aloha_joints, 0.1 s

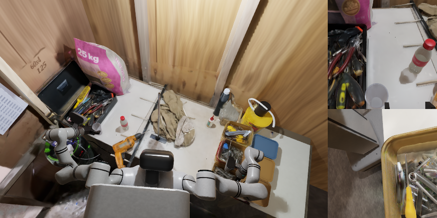R joints -1 68 -91 -73 -109 -106 95, 71 -472 59, -38 16 -91, 84 -35 -41, 17. L joints -6 -84 43 98 112 110 -147, 322 416 203, 50 -23 -84, -41 -91 1, 64. Camera -180 -49 1373, 51 3 -86, 8 -100 2
[-0.102, -1.459, 0.747, 1.714, 1.953, 1.912, -2.567, 1.00, -0.022, 1.193, -1.587, -1.275, -1.907, -1.851, 1.666, 0.26]

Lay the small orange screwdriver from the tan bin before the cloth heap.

[-0.102, -1.459, 0.747, 1.714, 1.953, 1.912, -2.567, 1.00, -0.017, 1.186, -1.582, -1.276, -1.903, -1.855, 1.668, 0.00]
